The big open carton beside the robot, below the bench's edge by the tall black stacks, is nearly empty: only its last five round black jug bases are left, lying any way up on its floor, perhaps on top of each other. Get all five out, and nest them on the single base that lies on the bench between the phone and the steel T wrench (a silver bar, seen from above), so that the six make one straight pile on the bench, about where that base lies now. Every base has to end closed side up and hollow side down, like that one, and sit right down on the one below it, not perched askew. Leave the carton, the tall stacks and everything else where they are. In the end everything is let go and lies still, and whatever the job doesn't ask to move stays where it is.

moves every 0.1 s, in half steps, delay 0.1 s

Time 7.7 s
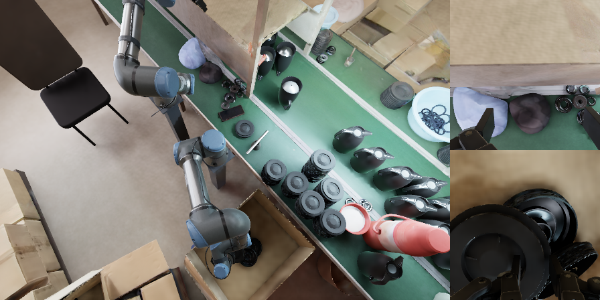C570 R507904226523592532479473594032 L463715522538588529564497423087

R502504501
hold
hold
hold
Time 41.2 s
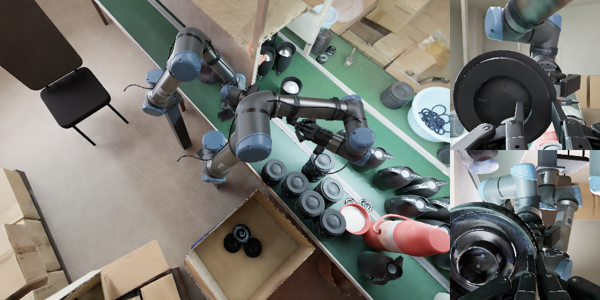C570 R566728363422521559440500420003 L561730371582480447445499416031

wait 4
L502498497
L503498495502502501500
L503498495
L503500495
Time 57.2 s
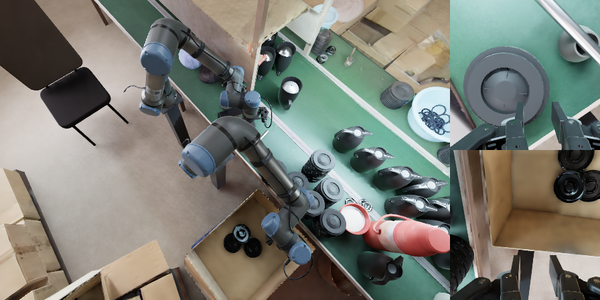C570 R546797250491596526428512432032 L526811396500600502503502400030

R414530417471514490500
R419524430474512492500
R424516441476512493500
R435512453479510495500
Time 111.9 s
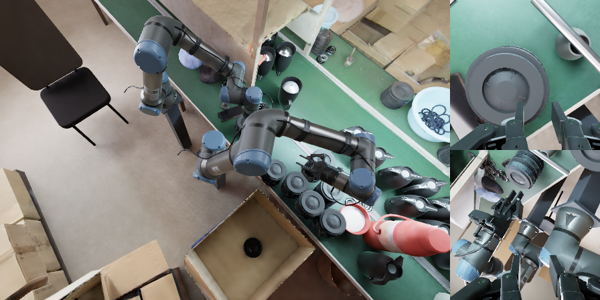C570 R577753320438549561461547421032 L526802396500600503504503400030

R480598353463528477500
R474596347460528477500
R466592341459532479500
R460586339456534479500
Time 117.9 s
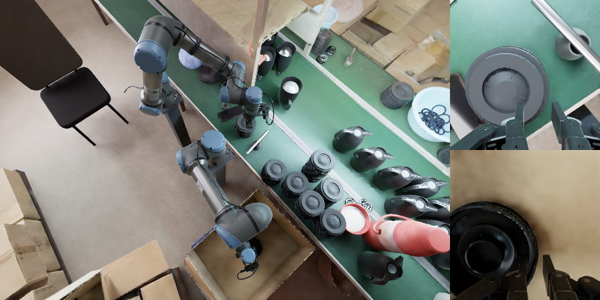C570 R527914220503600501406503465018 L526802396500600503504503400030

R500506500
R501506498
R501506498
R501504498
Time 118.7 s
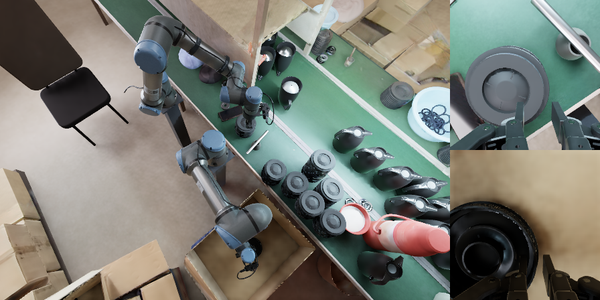C570 R527916220503600501406503465018 L526802396500600503504503400030

R500506500
hold
R501504498
R501504498
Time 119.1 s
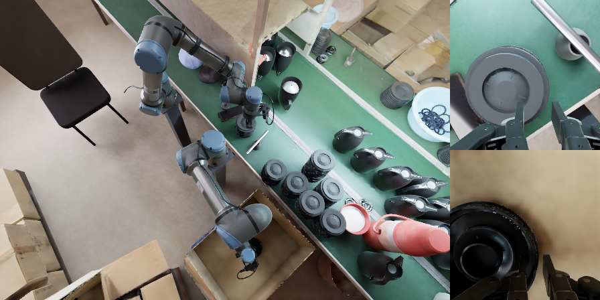C570 R527917220503600501406503465018 L526802396500600503504503400030

R501506498
R500506500
R501506498
R500506500
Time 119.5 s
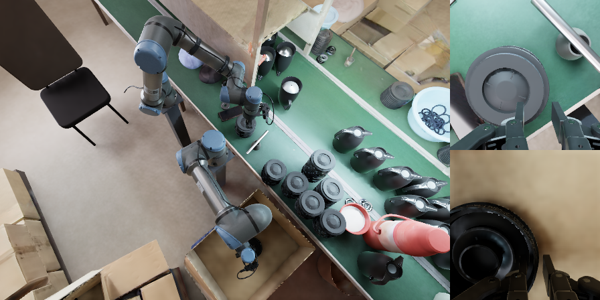C570 R527917220503600501406503465018 L526802396500600503504503400030

R501504498
hold
hold
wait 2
R500500500501500498482
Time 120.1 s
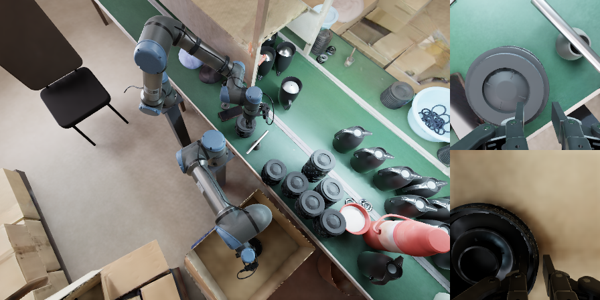C570 R527918219503600501406503465018 L526802396500600503504503400030

R500500500501500498482
R500500500501500498483
hold
hold
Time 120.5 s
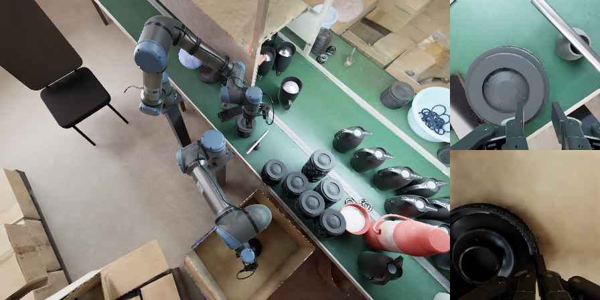C570 R527918219504600502406504465004 L526802396500600503504503400030

hold
R500488500
R500476500
R501448503
R502428501
R501396503
R502378504
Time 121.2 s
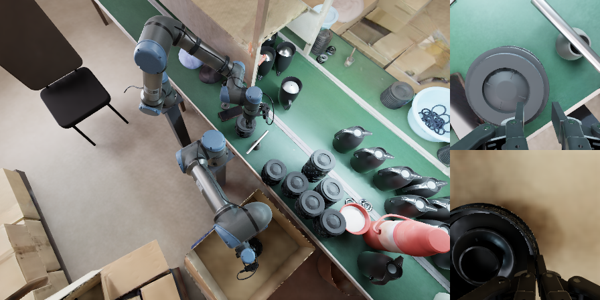C570 R527907220503600502406504465004 L526802396500600503504503400030

R502364508
R503364509
R504364512
R503364514
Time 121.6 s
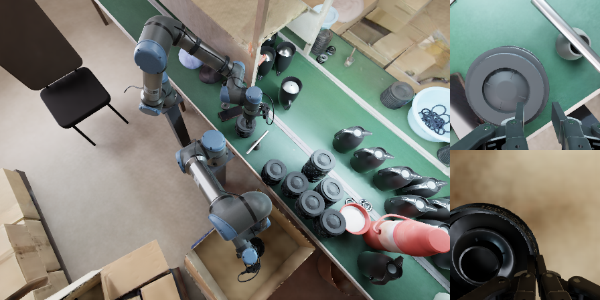C570 R527883222503600502406504465004 L526802396500600503504503400030

R504364519
R504366522500498500497
R507368529501496503497
R507368532502492504497
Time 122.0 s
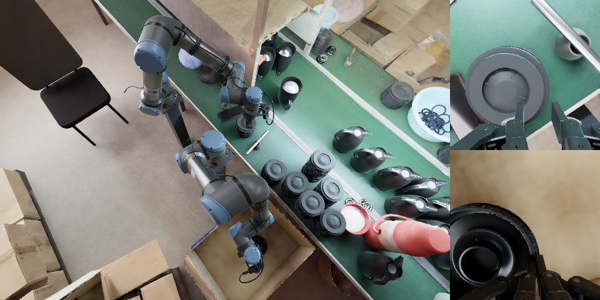C570 R528859226503600502407504464004 L526802396500600503504503400030

R507370539506492509497
R508372544510490514497
R513378555512490518497
R515378559513488516497
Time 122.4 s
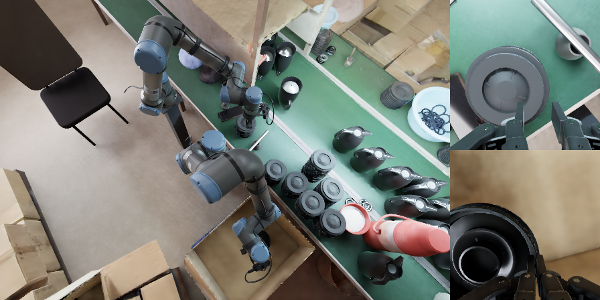C570 R529836234495600508409498459004 L526802396500600503504503400030

R520384567515490517497
R521388572516488519497
R524394582517488521497
R524398585520488521497
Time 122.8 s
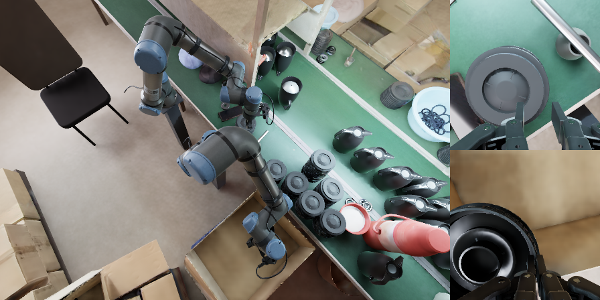C570 R532816247482597517413492452004 L526802396500600503504503400030

R521416575516490519497
R519430564516490516497
R511462537509494508497
R507482515
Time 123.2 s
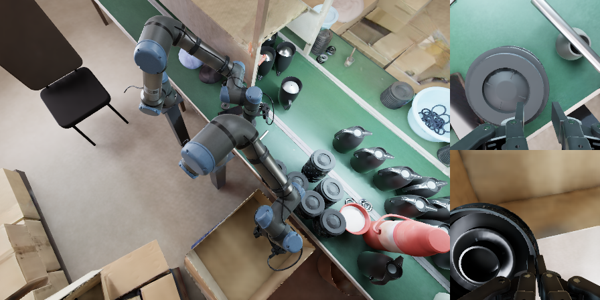C570 R536803259470592525417488445004 L526802396500600503504503400030

hold
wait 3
R504486512503498502497 L505490496497502493500
R506476526505498506497 L510482492496504488500
R514458546509494511497 L518466488493506475500
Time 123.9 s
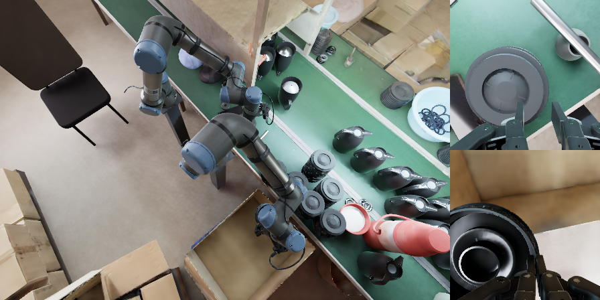C570 R536801261469591527418488445004 L527801396503600502503502400030

R516450557513492513497 L523458484492508470500
R523438572518490517497 L527446482489510463500
R523434579519490518497 L529442479488510460500
R525432583521490519497 L529438479488510458500
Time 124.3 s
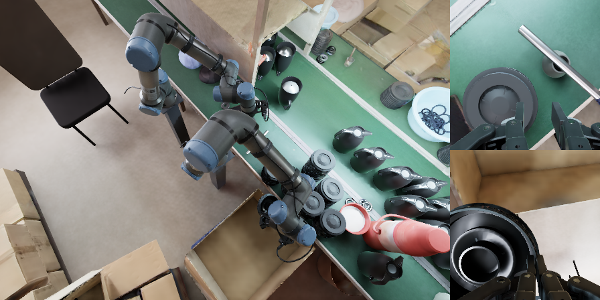C570 R540791273458584534422486439004 L532792392524597495497496400030

R524432585522490518497 L529440479488510458500
R526434586524492519497 L529438479488512460500
R526436586524492519497 L532440478488512460500
R526438586522492518497 L532438478488512460500
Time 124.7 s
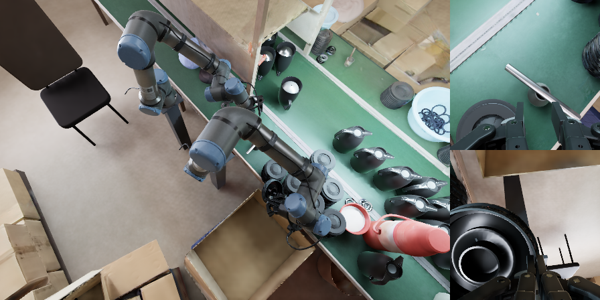C570 R544779289447573542427486433004 L537782388547587486488490401030

R526438586522492518497 L531440480488510458500
R525440587522492518497 L528438480488510458500
R526438586524492519497 L529438479488510458500
R525440587522492518497 L529440479488512460500
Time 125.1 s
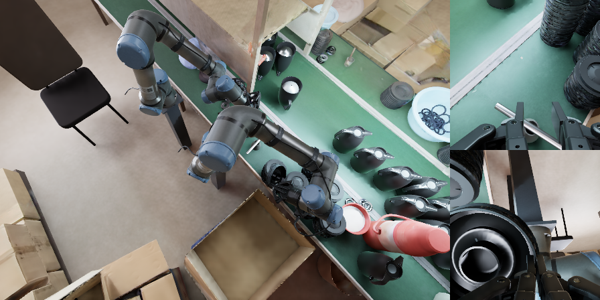C570 R548768304437560549432488428004 L543770384567570476478487403030

R526440586522494518497 L529442479488512460500
R525440587521494515497 L528442480488512460500
R528440587521494515497 L529442479487510459500
R526440589520494514497 L528440480487510459500
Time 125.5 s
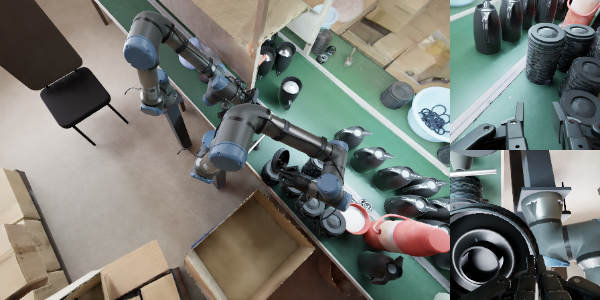C570 R553757320430547554436492424004 L548759380580549466468487406030

R528442587520496514497 L528442480487510459500
R528440587520496514497 L528440480489510459500
R528442587518496512497 L529438479489510459500
R526442589516496511497 L529438479489512459500
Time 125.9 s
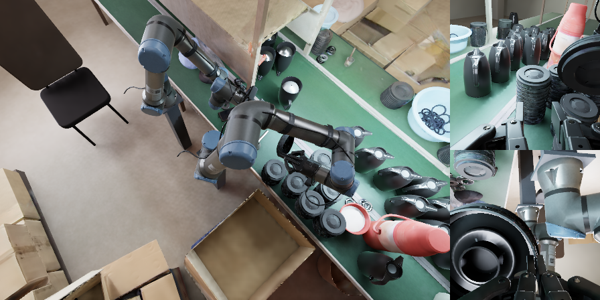C570 R558746336425534557439496421004 L553749376587524457459489409030

R526442589516498511497 L529438479487512459500
R528440587515498510497 L529440479487512459500
R528442587513498509497 L528440480487510459500
R524448577508498506497 L526446484489510463500
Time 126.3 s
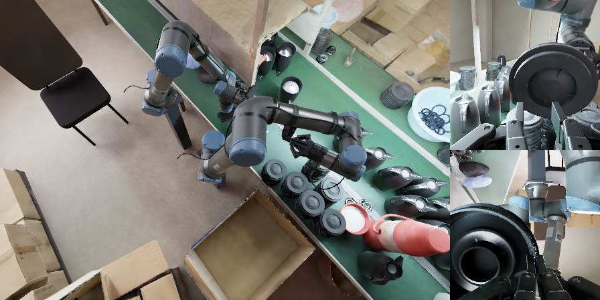C570 R563735352422524558440499420004 L558738372587498450450494414030

R522456571505498503497 L522452486491508467500
R516466550 L515464489494506477500
R512474540 L511474491495504482500
R506486519 L506486495497502491500
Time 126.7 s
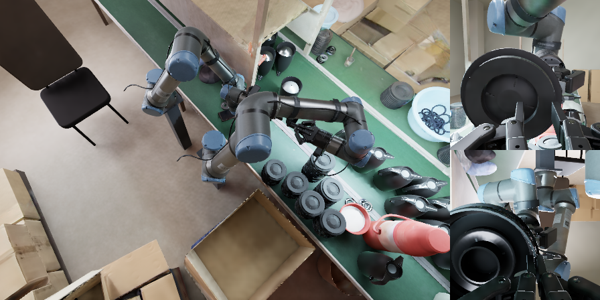C570 R566728362421521558441500420004 L561731370583481447446499416030

R503494509 L504494498
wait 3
L501498498
L504498498
L504498498
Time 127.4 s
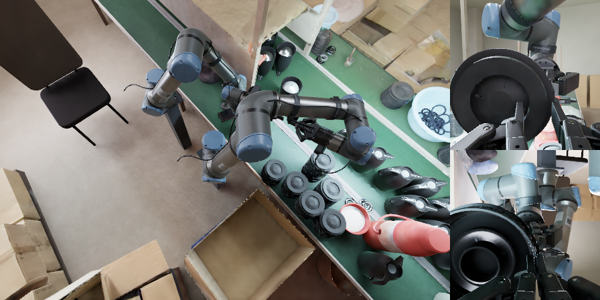C570 R566728363421521558441500420004 L562730370582479447445499416030

L505500496
L505500496
L505500496
L504500498
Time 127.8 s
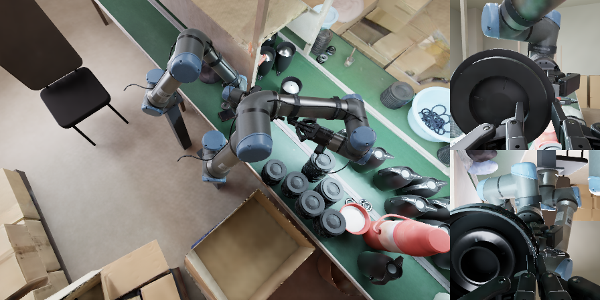C570 R566728363421521558441500420004 L563729369582479447445499416030

L502500497
L505498496
L505498496
L505500496
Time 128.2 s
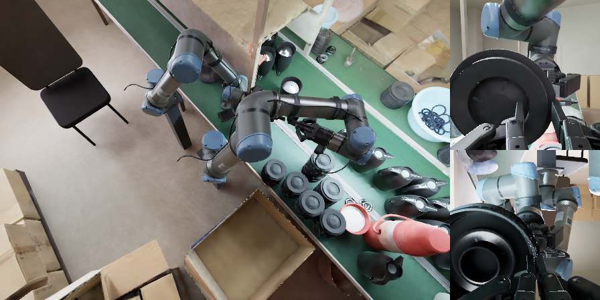C570 R566728363421521558441500420004 L563729369582479447445499416030

L504500498
hold
L504500498
L502500497
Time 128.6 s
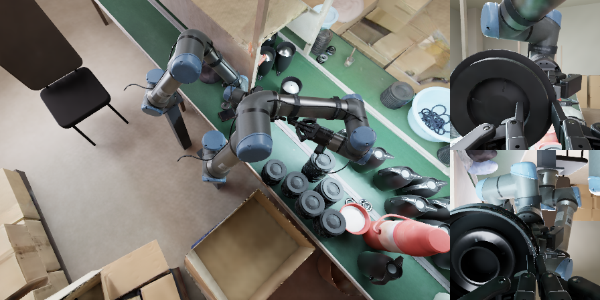C570 R566728363421521558441500420004 L564729368582479447445499416030

L505500496
L505498496
L505498496
L502500497
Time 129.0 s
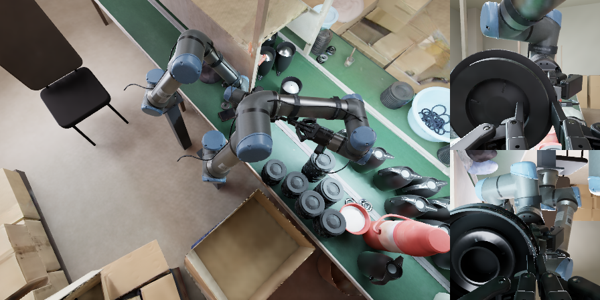C570 R566728363421521558441500420004 L565729368582479447445499416030

hold
hold
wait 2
L501500498502500501469
L500500500502500501469
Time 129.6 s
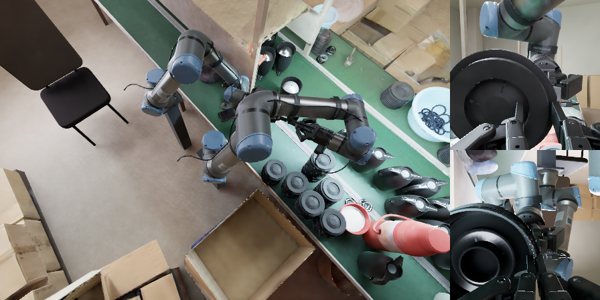C570 R566728363421521558441500420004 L565729368582479447446499416028

L500498500500500500471
L499498502500500500478
L499498502498500499478
L500498500500500500478
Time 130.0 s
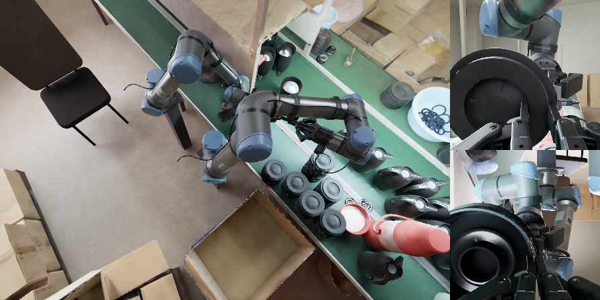C570 R566727363421521558441500420004 L565729367582480447446500416021

hold
hold
hold
hold
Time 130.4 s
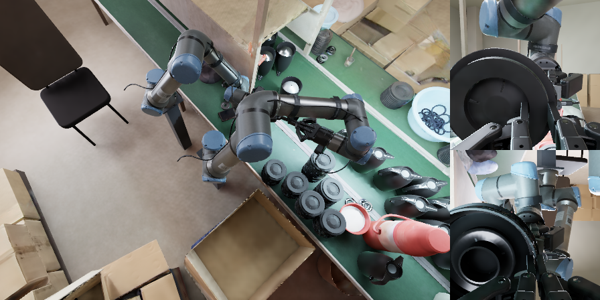C570 R566728363421521558441500420004 L565729367582480447446499416021

R500500500502502501528
R500500500502502501528
R500500500500500500528
R500502500500500500515
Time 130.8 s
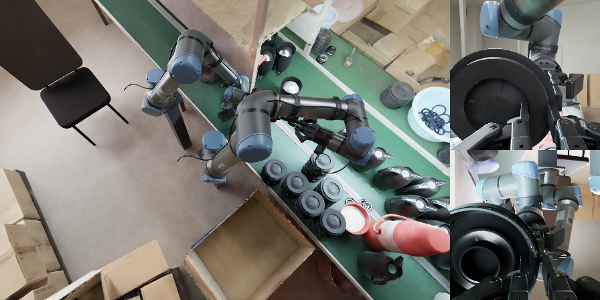C570 R566727363422521559440501420029 L565729368582480447446499416021

R501500498
R505496496
R515486489
R525480481
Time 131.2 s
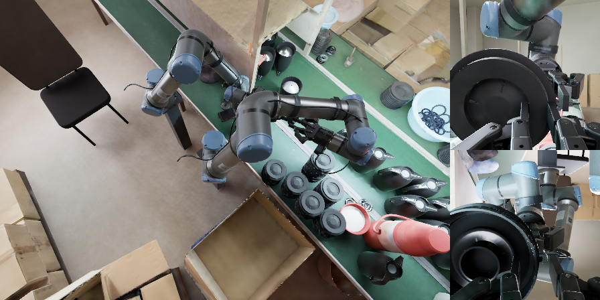C570 R567727363422521559440500420032 L565729368582480447446499416021

R542466471
R551460465
R551458465
R544464467
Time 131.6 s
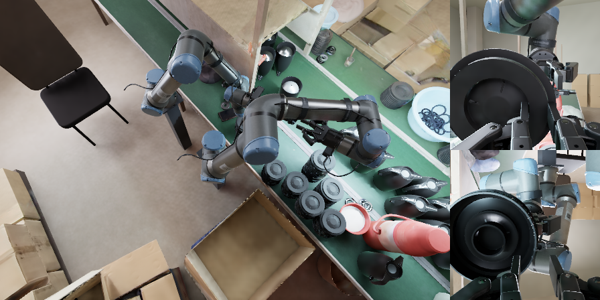C570 R575720357422521559440501420032 L565729368582480447446499416021

R525480481
R511492491
hold
hold
